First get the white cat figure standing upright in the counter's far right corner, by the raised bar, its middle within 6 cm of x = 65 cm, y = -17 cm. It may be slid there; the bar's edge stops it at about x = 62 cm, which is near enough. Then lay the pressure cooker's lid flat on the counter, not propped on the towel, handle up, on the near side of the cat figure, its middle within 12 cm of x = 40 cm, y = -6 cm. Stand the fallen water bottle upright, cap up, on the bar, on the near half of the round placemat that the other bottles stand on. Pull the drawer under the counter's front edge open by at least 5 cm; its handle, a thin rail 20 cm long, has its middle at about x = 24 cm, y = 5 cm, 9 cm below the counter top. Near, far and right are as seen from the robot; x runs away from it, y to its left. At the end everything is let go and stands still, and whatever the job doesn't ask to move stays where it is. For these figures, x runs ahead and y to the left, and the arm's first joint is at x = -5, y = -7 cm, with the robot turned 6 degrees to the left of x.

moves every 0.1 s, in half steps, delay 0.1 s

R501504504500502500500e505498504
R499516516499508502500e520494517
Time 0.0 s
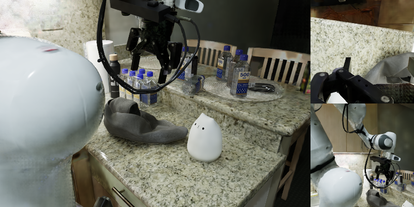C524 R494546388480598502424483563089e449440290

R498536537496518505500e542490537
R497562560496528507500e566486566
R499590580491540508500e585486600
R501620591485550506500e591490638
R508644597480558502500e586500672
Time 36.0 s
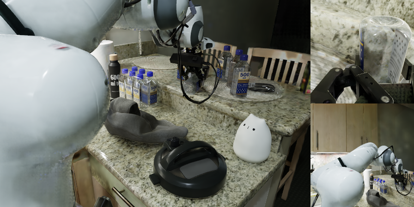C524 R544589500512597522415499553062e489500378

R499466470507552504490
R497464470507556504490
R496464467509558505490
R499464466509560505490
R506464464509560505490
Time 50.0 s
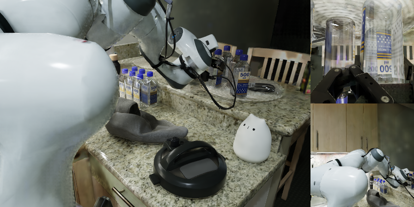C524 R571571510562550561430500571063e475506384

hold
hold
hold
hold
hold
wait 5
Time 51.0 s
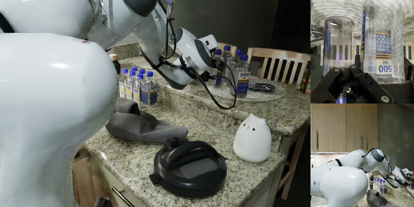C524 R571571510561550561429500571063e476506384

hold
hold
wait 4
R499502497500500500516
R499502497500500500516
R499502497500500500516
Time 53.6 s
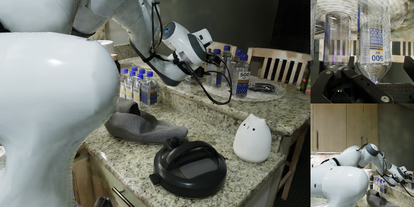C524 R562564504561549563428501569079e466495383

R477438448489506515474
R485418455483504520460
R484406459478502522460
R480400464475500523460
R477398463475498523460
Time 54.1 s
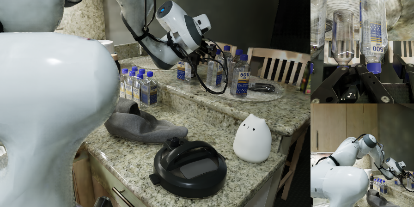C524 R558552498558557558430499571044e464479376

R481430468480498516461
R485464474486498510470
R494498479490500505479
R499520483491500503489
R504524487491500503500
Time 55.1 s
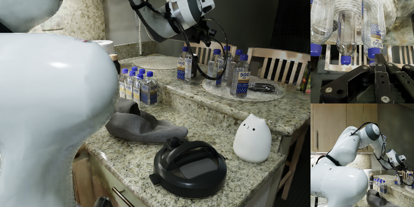C524 R555542494552567553429500570000e470466366

R497496501
R499496502
hold
hold
hold
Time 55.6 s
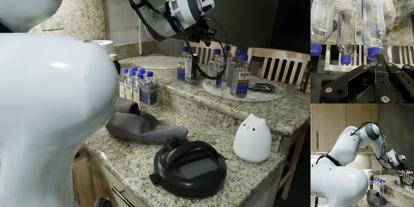C524 R555541494552567553429500570000e470466365

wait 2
R498502499e497500501
R489506496494496498500e497496497
R476514490488490498500e494490492
R458524480480484496500e492482485
R441532468472476495500e489472475
R422538455466468495500e489462465
R403542443460460493500e485454455
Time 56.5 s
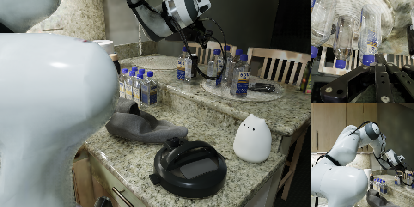C524 R550545493550571550423509563000e469464364

R386544431454454491500e482446446
R372546417451446490500e481442437
R359548405447438489500e479438430
R351546391444430486500e478438421
R342546378442422485500e478438415
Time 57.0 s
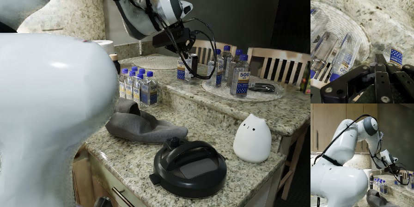C524 R529554483540582541409530529000e467457356

R338542366441416482500e478438408
R338538353441412480500e478440402
R344534343440406478500e477444398
R353532333441404476500e479448392
R366528325443400475500e480452390
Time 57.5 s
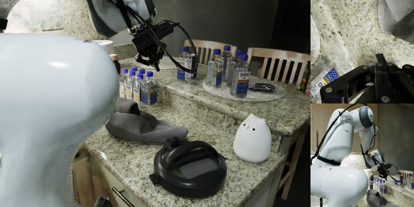C524 R498562462532591527417541463000e463448342

R382524322444400473500e483458387
R400522319444400473500e483462385
R416518320446402472500e485468386
R432516326448406472500e487474386
R450514334451410471500e488480389
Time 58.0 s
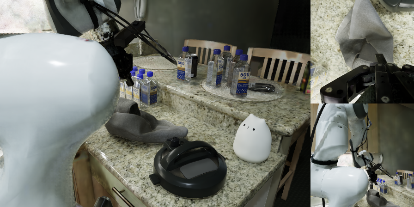C524 R477567432537592514468526409000e459441325

R470510343451414469500e489486393
R487508355455420470500e490490398
R498506367457428471500e492494403
R506506382462436475500e494498410
R511504398466444476500e495500418
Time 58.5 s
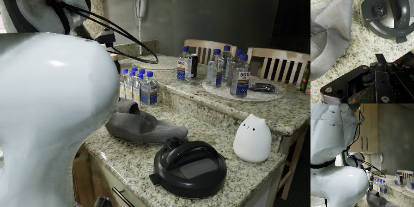C524 R472569405550586508524495403000e456438309

R514502414471452480500e497502427
R513502430476460484500e497504438
R509500448482470490500e499504451
R505500466489482494500e501504465
R500502481494490498500e501502477
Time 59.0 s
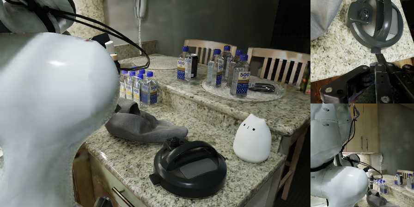C524 R474569391560579507547472416000e455439299

R497502491
R495504496
R496506499
R496506501503502505500
R496506501503502505500
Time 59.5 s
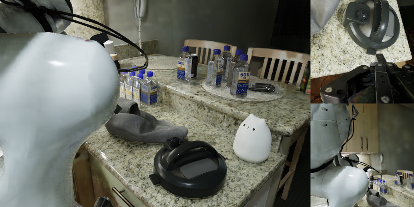C524 R475568389562578508550469419000e455439296

R496506501503502505500
R496506501503502505500
R496506501503502505500
R494506500503502505500
R493506502503502505500
R494504500
R496502501
R496502499
R496500499
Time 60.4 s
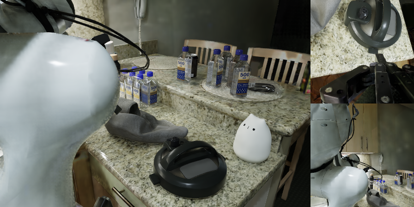C524 R475569389560579508550471418000e455439296

hold
hold
hold
hold
hold
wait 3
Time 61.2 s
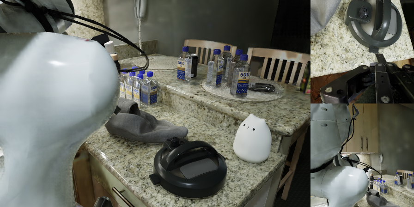C524 R474569389560580508550471418000e455439297

R492528499502502494500
R484556503504504489500
R477574505503504484500
R472592510502504482500
R469602517502504482500
R471598524502504482500
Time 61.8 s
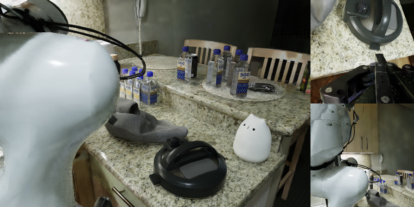C524 R471577387564576508545471416000e453439306

R472600528503504480500
R471602530501504477500
R471598530503504478500
R467602531503504478500
R467606531503504478500
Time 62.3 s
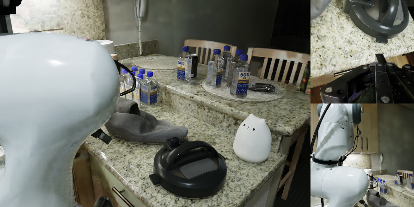C524 R467593387572569507539469413000e450444332

R469600530503504478500
R472606528505502478500
R473610529504502480500
R479598527504500482500
R485602527503500486500
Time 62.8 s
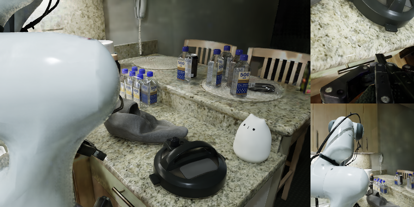C524 R462608388578562505532467411000e445456354

R491604527503498491500
R498582525503496492500
R503580524502496494500
R503574522504496495500
R503572522504496495500
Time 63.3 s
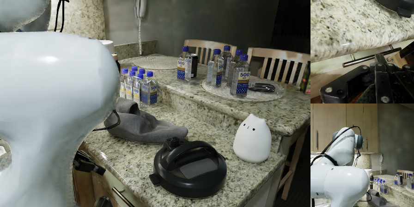C524 R460622389580559504529466411000e441469367

R500558519503496497500
R500554519503494497500
R501550522503494497500
R503546522503494499500
R502540520
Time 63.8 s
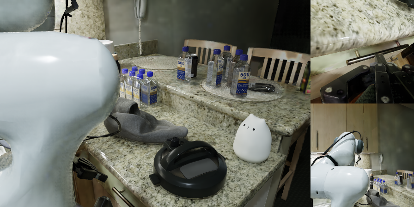C524 R461629390581558504529466411000e439476371

R503538518
R503538518
R503538518
R503540518
R501540515
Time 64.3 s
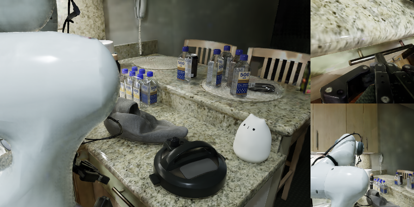C524 R462632391581558504529465411000e439479373

R499534515
R497530514
R496526513
R496524513
R496524511
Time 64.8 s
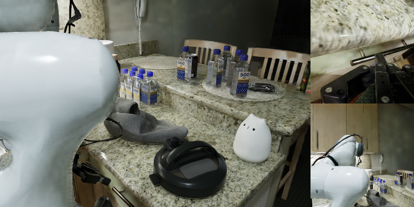C524 R463634391582558504529465411000e439481374

R496522511
R497522508
R498516506
R499510504
hold
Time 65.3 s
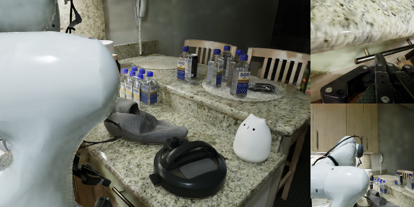C524 R463637392581558506531466411000e439483375

hold
R500496500
R501496498
R501496498
R501496498
R501496498
R501496498
R501496498
R501496498
R501496498
R501496498
R501496498
R501496498
R501496498
R501496498
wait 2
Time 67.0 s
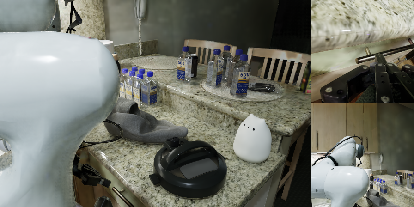C524 R462637393581558506531466411000e439483376

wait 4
R506506508
R512512515
R518518523
R520524530
R518530533
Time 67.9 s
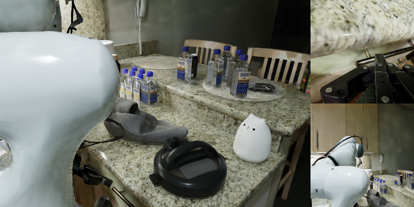C524 R464637394581558506531467411000e439483376

R518534533
R517542531
R518548527
R517550525
R516552522
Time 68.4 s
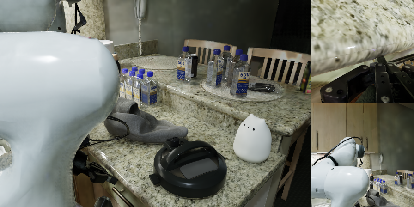C524 R467639398581558507531468410000e440485377

R513552519
R510552516
R505550510
R502548507
R496542501
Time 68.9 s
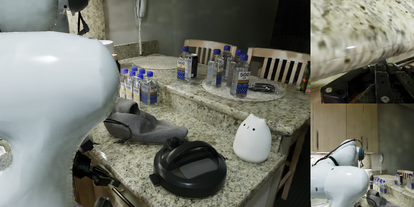C524 R469644400581558507531468410000e440490379

R489536496493500502500
R482528490490502505500
R474526483484502510500
R465524473479506514500
R453522463473508518500
